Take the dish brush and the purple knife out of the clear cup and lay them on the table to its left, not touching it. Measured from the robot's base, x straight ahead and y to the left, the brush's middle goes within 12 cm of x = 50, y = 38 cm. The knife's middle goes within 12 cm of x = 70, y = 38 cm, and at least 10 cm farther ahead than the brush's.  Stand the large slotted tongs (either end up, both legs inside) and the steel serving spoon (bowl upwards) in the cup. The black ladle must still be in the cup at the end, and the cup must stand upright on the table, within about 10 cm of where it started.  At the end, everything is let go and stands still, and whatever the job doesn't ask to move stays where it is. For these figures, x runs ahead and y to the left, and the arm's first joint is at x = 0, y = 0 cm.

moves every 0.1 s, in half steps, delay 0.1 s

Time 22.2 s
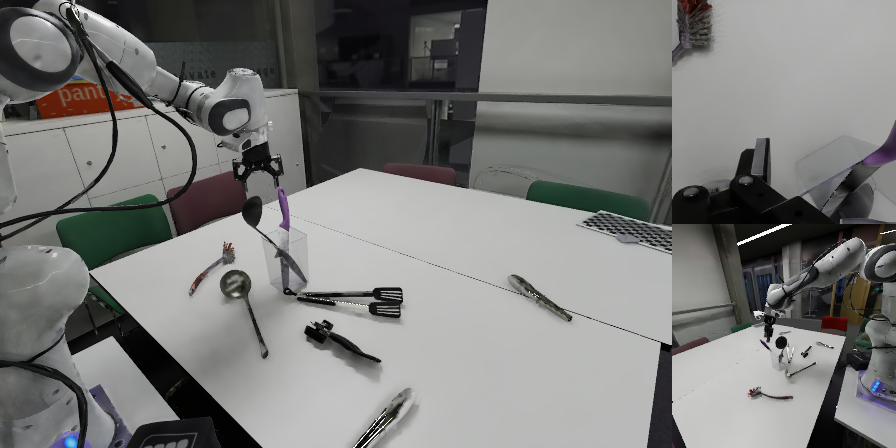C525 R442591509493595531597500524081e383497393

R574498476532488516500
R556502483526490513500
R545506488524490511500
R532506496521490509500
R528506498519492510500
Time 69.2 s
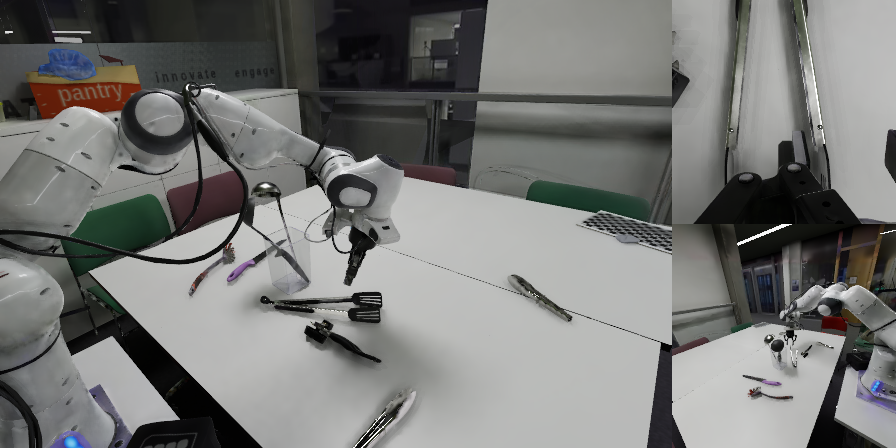C525 R502640459471595511522496598046e419529411

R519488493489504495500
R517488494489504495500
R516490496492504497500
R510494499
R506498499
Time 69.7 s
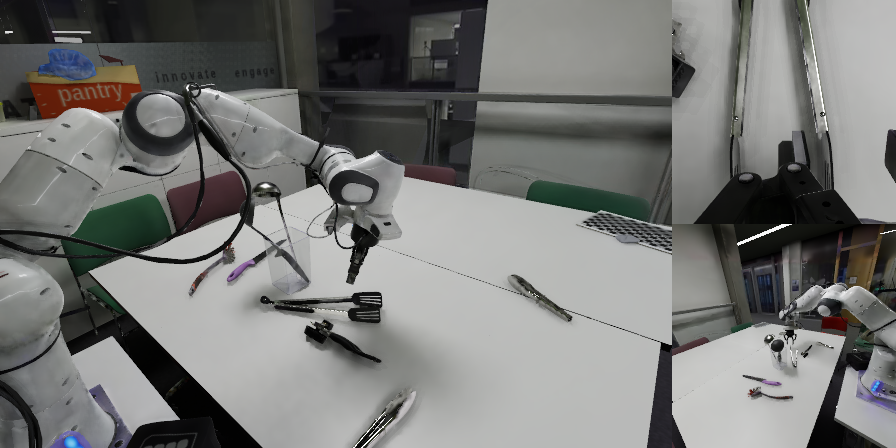C525 R504638458472596507523500597046e420530411

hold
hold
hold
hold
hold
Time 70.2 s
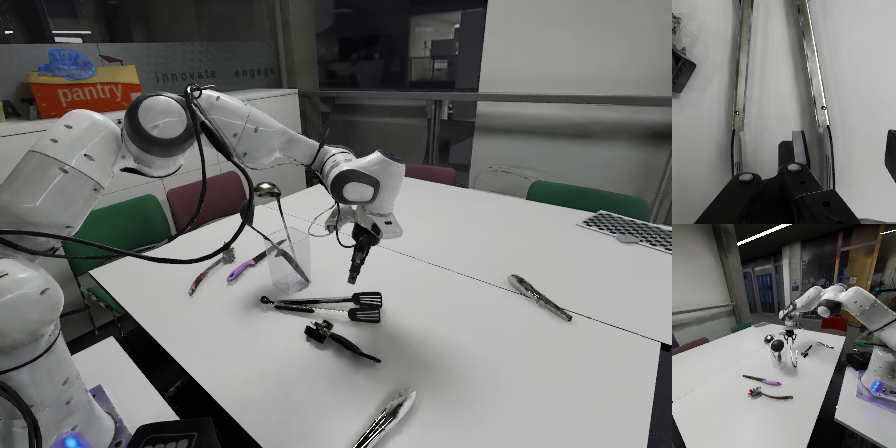C525 R505639458473596506524501597046e420531411

hold
R498498500502500500533
R498498500502500500533
R498498500502500500530
R498498500502500500521
R498498500502500500513
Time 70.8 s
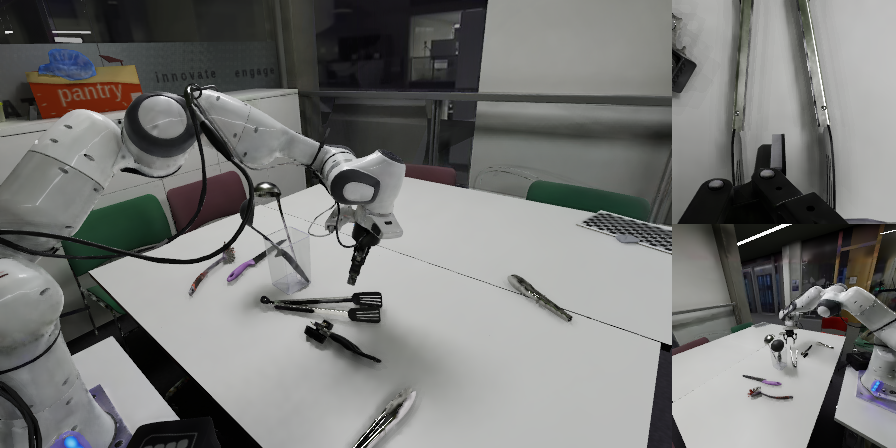C525 R505639458473596506524501597074e420531411

hold
hold
hold
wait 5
R483506496
R471514494502496500500
